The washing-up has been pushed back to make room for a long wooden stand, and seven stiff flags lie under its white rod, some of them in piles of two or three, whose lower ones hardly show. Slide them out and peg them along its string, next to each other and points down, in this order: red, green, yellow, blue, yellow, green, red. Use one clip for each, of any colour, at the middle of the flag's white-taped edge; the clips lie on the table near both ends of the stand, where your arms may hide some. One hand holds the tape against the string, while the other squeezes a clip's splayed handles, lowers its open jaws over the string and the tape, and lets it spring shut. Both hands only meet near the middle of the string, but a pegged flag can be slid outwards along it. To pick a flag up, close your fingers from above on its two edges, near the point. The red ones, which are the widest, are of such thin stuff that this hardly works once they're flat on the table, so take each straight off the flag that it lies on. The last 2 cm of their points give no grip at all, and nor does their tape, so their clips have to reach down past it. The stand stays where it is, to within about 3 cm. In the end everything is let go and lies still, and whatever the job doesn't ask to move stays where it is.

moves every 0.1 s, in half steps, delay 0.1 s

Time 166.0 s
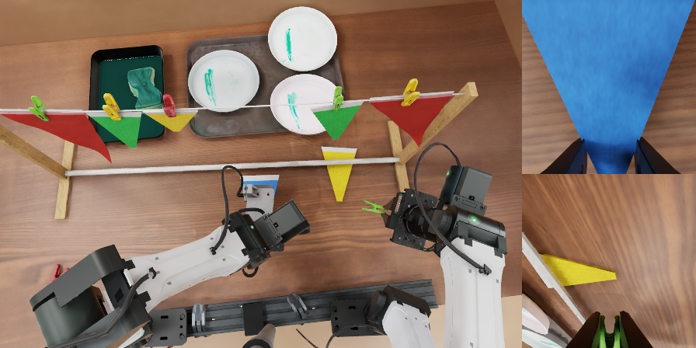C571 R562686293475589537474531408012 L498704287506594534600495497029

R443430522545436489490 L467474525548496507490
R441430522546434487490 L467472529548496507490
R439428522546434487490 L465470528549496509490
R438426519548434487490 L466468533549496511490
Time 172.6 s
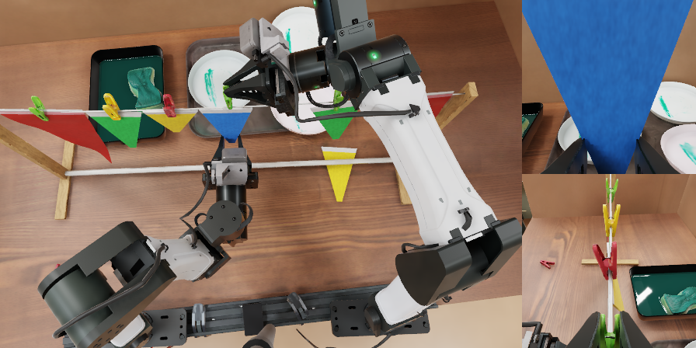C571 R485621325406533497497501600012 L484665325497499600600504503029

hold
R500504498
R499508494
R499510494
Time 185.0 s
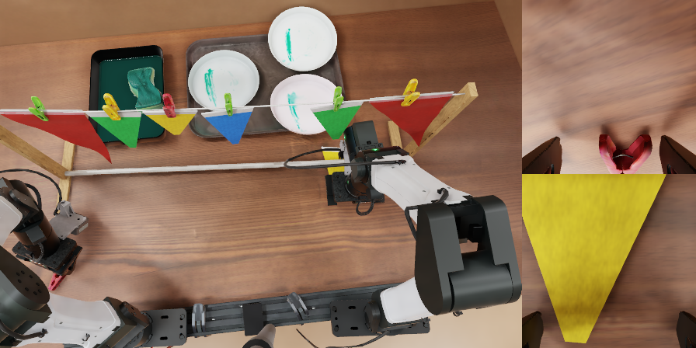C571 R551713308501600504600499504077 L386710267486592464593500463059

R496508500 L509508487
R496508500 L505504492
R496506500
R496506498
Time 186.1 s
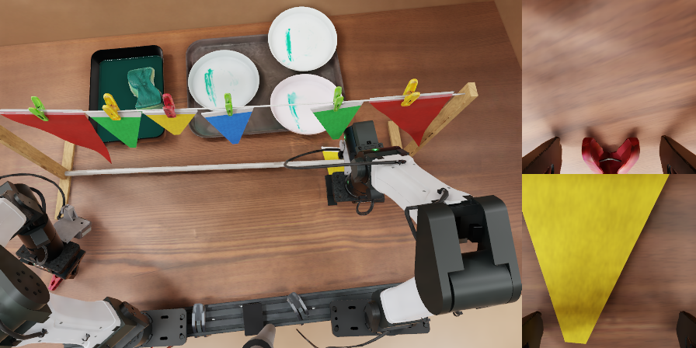C571 R551713308501600505600499505067 L387711265486592462593499464048

R499508494496500502460 L500500500500500500463
R501504494496500500476 L500500500500500500479
R503504492496500500487 L500500500500500500486
R505504492496502498491 L500500500500500500486
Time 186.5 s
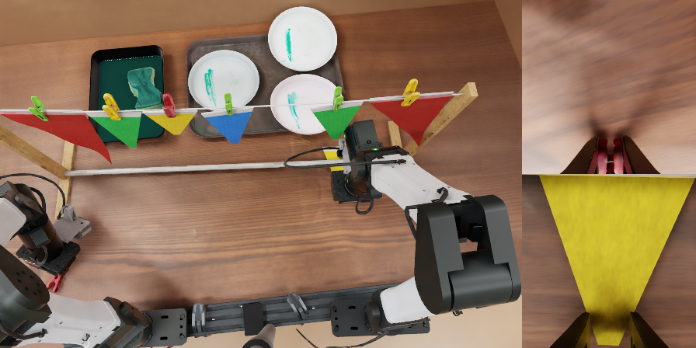C571 R550713309499600506600501505023 L387711265486592462593499464015

R503504492496502498491 L500500500500500500486
R503504492496502498491
R505498487 L502494500
R508490483 L502488500
R510488467 L500476502
R511486455 L500462502
R510486441 L493450509
R510484441 L484442518509500507490
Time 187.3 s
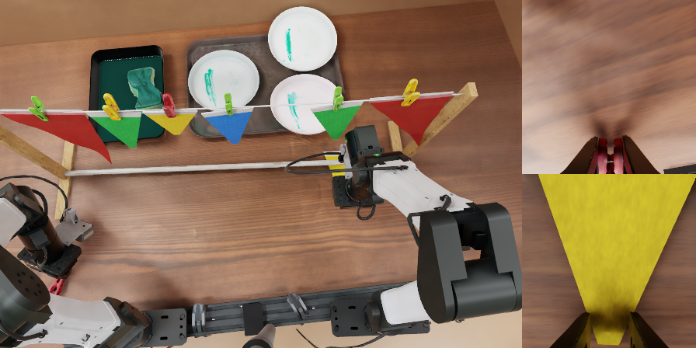C571 R551713304499600504600500505023 L389709262489590459593494464015

R508482441 L479446524511500509490
R508482445 L481454524511500509490
R505482458 L484466520509500507490
R503482470 L484474518509500507490
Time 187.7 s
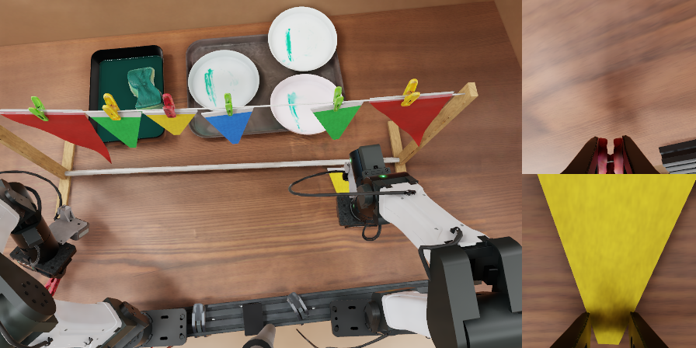C571 R553712293500600503600500505023 L389704263489591459593495464014

R502484486 L486478519509500507490
R500486496 L486478519509500507490
R500488500 L486478519509500507490
R500488500 L486478519509500507490
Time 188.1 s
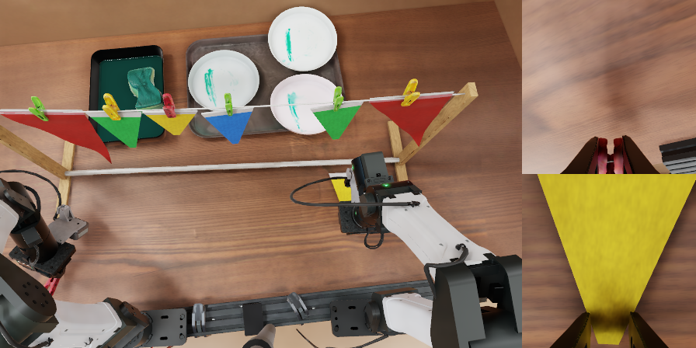C571 R553712291500600503600500504023 L389704263489591460593496464014

R500488500 L488482515508500505490
R500486502 L495490510
R500490502 L500496504
R500494502
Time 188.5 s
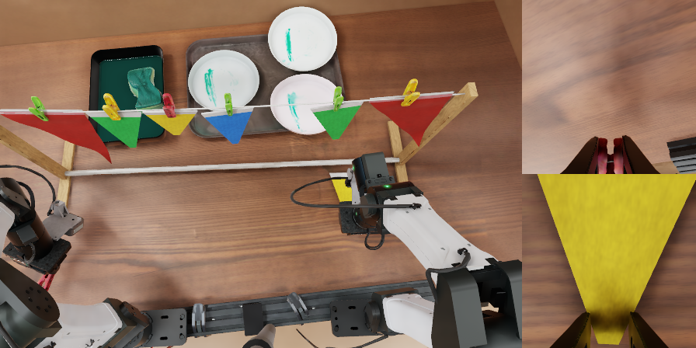C571 R553711291499600504600500504023 L387701265486592462593499464014

R500496502
hold
hold
hold
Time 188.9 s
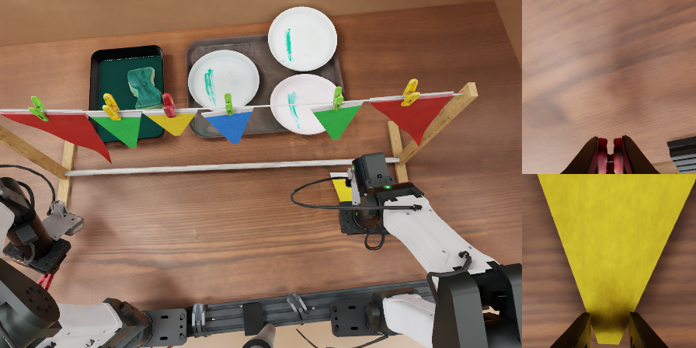C571 R553710290500600504600500503023 L387701265486592462593500464014

hold
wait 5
R498496502504498500490 L508494505502502498490
R494496499508498501490 L517488508505504494490
R487492495514498500490 L540470520509508489490
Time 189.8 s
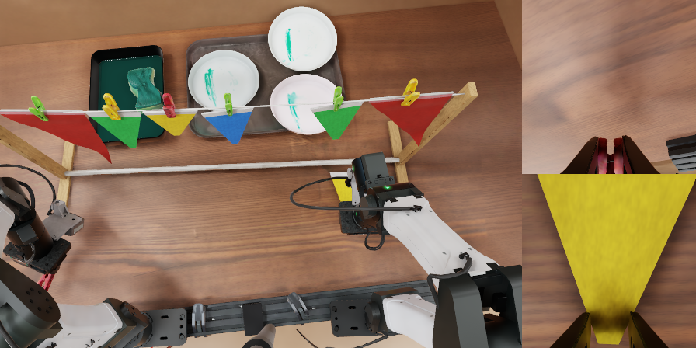C571 R553710291500600506600500504023 L388701265486592463593499463014

R482494484518500500490 L557458532516512484490
R474492483530502499490 L575446546522516478490
R469486485540504500490 L587438552527518473490
R467484488548504499490 L597436555529520469490
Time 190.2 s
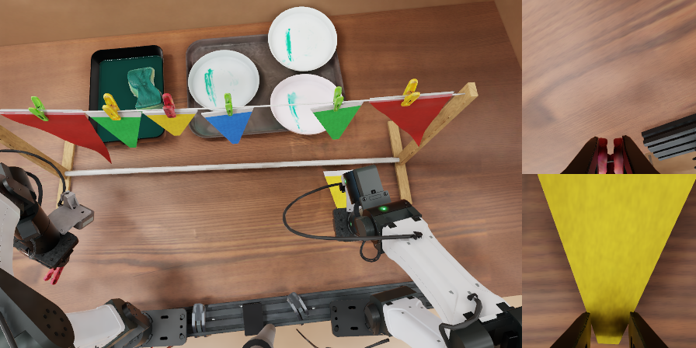C571 R548707289499598520600499508023 L397692269491595469589494455014

R468482497554506500490 L600436557529518469490
R471480509558510500490 L605436556530518467490
R476478520560512500490 L607434554528518465490
R479474530560514500490 L607432552528518465490
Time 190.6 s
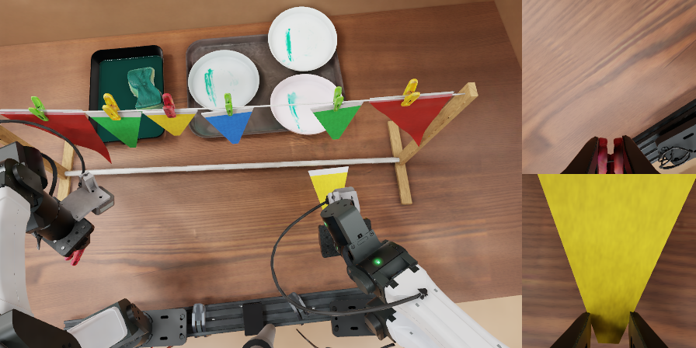C571 R539702290493586551599500514023 L413680277502599483580489441014

R482470536559514498490 L607432552528516463490
R486466537555514498490 L609430550526516463490
R490468535549514493490 L609428548524516462490
R497472532543514491490 L609424548524516462490
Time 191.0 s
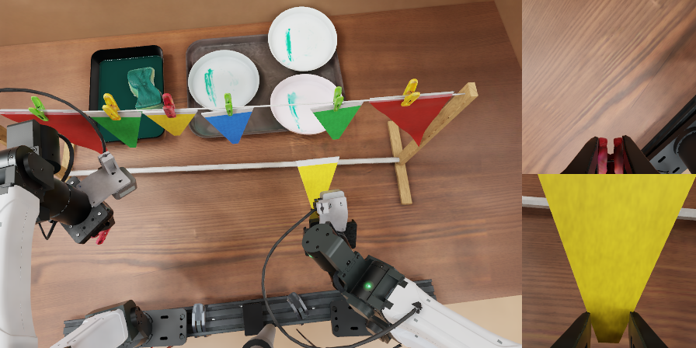C571 R529694296488563577599502514023 L430668285516599497569487429014

R497474528538512488490 L608424546522516462490
R499474526534512488490 L608422544520518462490
R497476526532510485490 L608422542516518462490
R495478526528508483490 L606424542514518461490
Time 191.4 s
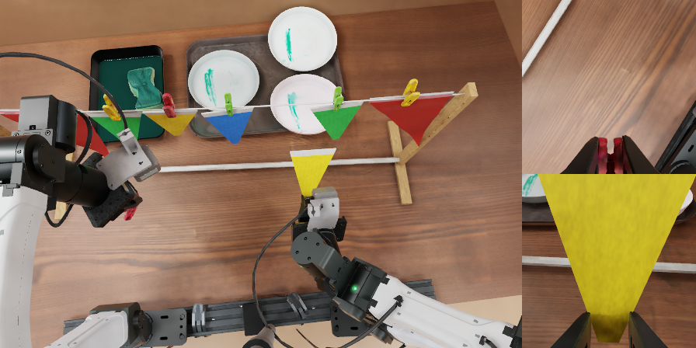C571 R524686302489543590599504510023 L446653293532594509556489418014

R495482524524508480490 L606428544510520461490
R493482523522506480490 L604428543508520463490
R489476527522506482490 L606426544508522463490
R485474531522506482490 L606428544508522463490
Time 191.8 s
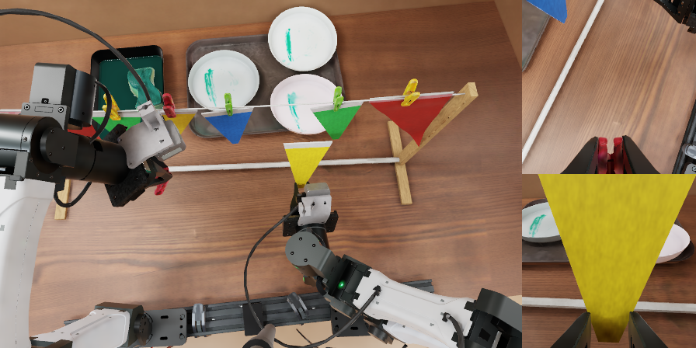C571 R520680307492528596600502508023 L463639299549586514543491410014

R478470534520506484490 L606430546508522463490
R474464539522506486490 L605432552508524461490
R473458543523506488490 L606434558510526461490
R475464546522506486490 L606446566510530461490
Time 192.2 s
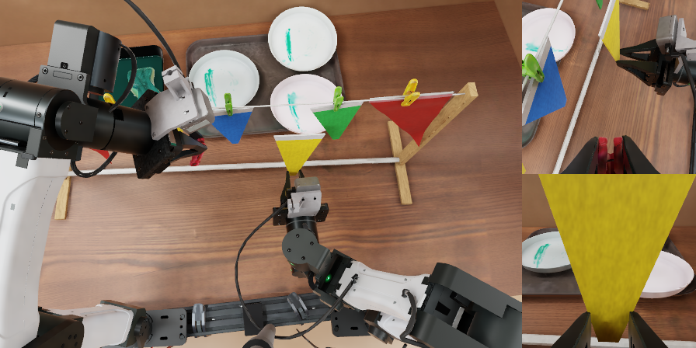C571 R515674312493515599600501507023 L479626307565575515528495404014

R477470546518506484490 L607456572508532461490
R481476544516506486490 L593480574506532462490
R484480538513504487490 L581498573506530466490
R489488531509504487490 L556510554503524474490
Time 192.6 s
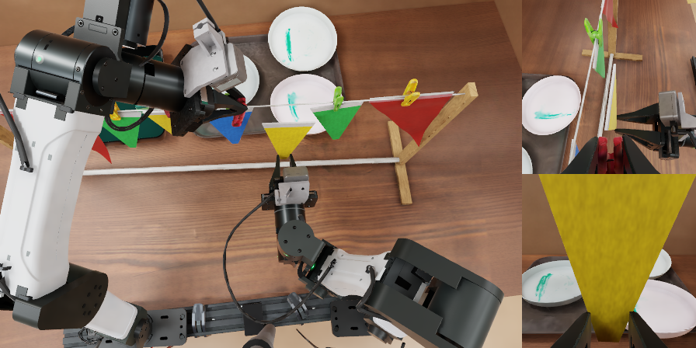C571 R511667318495503600600499505023 L494618319579560511513501401014

R489494525507502489490 L542514539500520480490
R492498517505500492490 L526512523500514486490
R497502514503500494490 L518510516499510490490
R497502512 L513512513497506494490
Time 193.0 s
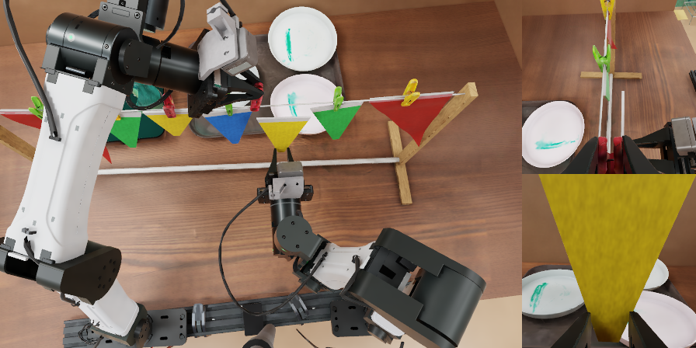C571 R510666320497500600600495503023 L500618324584553506506502400014

R497502512 L511514513496506496490
R497502512 L510516515496504496490
R497502512 L510520515494504497490
R497502510 L507518511494504497490
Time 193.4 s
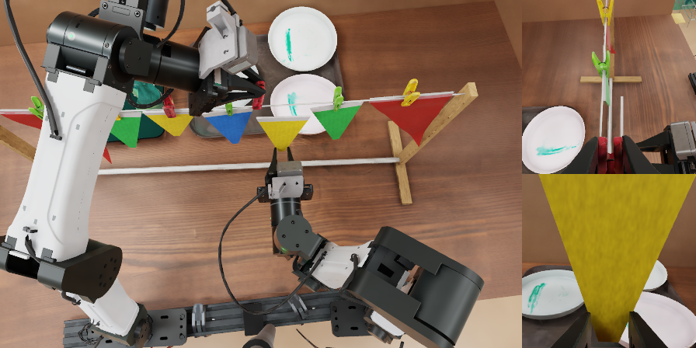C571 R510666320497499600600495503023 L500617324585552505504503400014

R495500506 L503514506
R498500502
hold
hold
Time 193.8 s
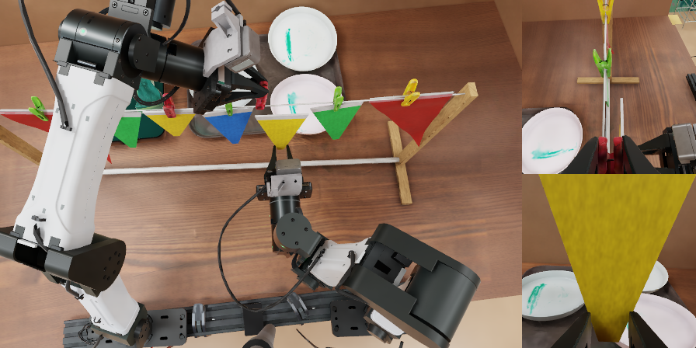C571 R510666321497499600600494503023 L501619325586551503503501400014

hold
hold
R501502508 L508502501
R502502516 L516506504
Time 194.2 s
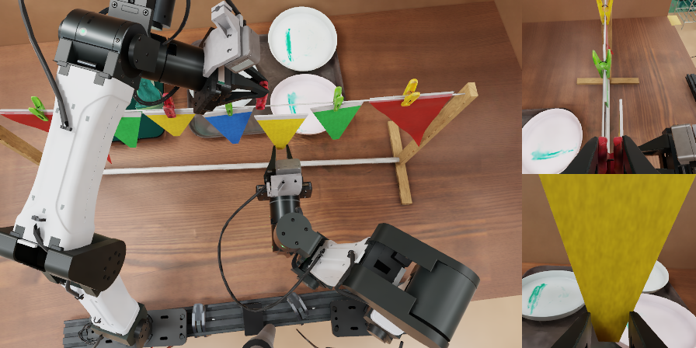C571 R510666321496499600600494503023 L501619325586551503503501400014

R500502518498502502490 L521508506500498502490
R498500516 L524514505
R499502512 L521518506496496504490
R499502510 L515524510493494505490
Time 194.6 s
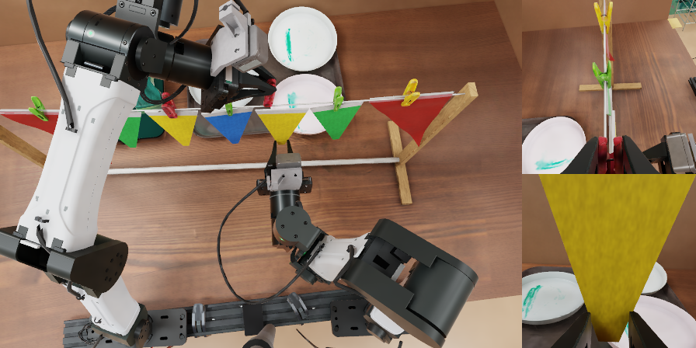C571 R510666324498499600600493502023 L505618325587549503501504400014

R497506506 L513526509493492507490
R498504504 L513524509495492508490
R498504502 L515526508495494508490
R498504502 L509522507495494508490
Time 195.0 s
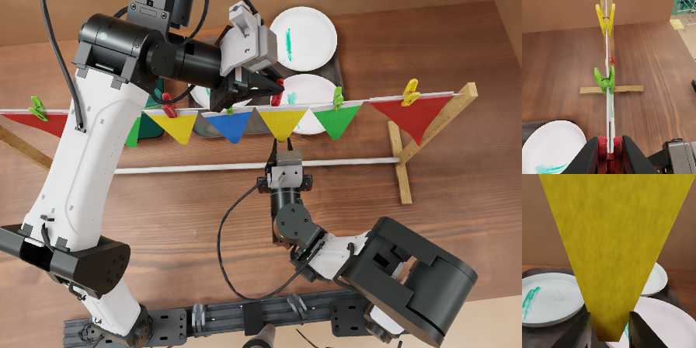C571 R510666325498499600600494502023 L508619326587549503501505400014

R498504502 L503520506493494507490
R498504502 L499520508495494506490
R498504500 L499518508495494506490
L499520508495494506490
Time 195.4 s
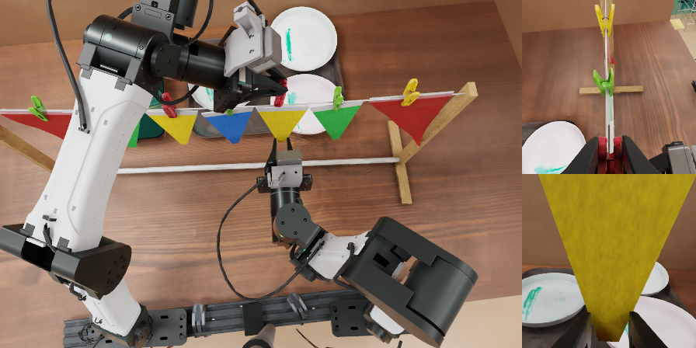C571 R510666325497499600600495503023 L509620326587549503501504400014

L499518506495494506490
L500514504495496506490
L500508502
hold
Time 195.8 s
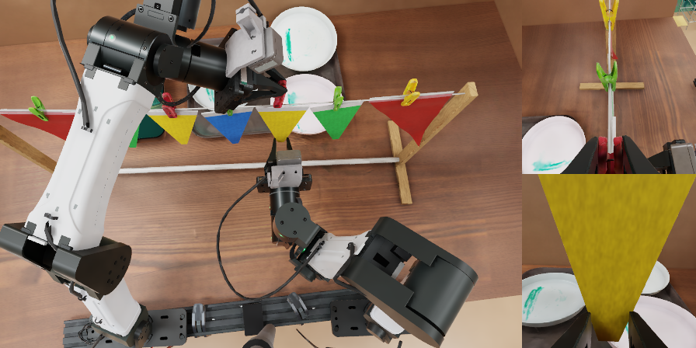C571 R510666325497500600600495503022 L508621327586551504503503400014

hold
hold
hold
hold
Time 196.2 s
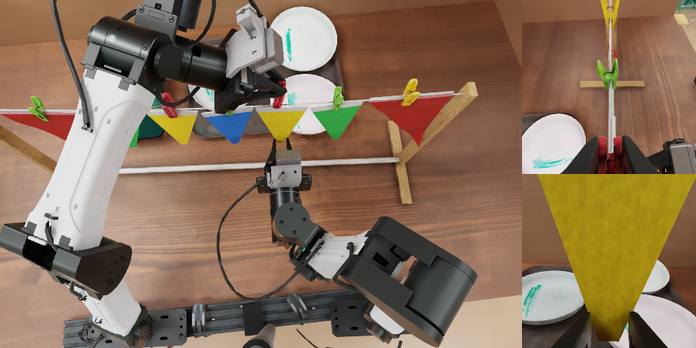C571 R510667325497500600600494503022 L508622327585552504504502400014

hold
L500496500
L500494500
L500494500
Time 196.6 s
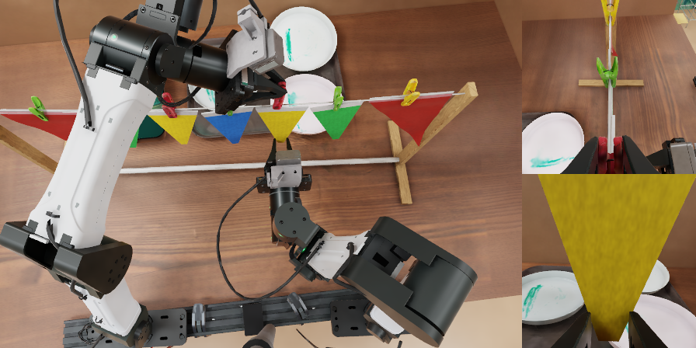C571 R510667325497500600600494503022 L508623327585552504504501400014

L500494500
L500494500
L502496500
L502502500
L504506498
L504512498
L504518496
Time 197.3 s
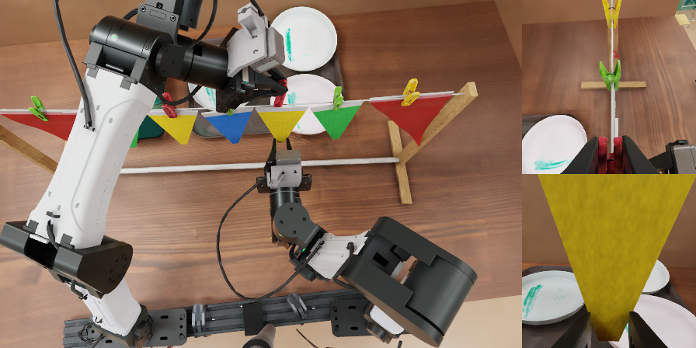C571 R510667325497500600600494503022 L509622328586551505504503400014

L503520494
L503520492
L501520490
L501516488
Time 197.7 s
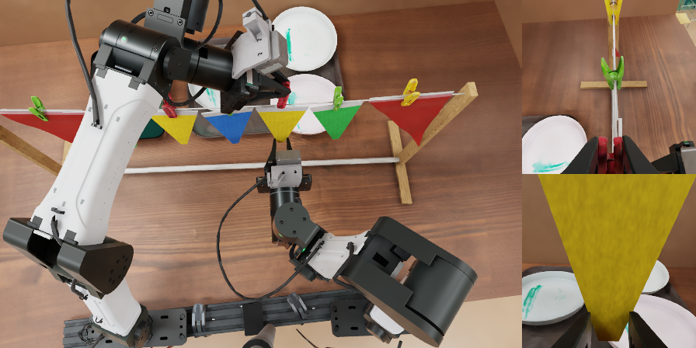C571 R510667325498500600600494502022 L510625328586551504503503400014

L501522488
L501522488
L499522488496498504490
L499522488494498503490
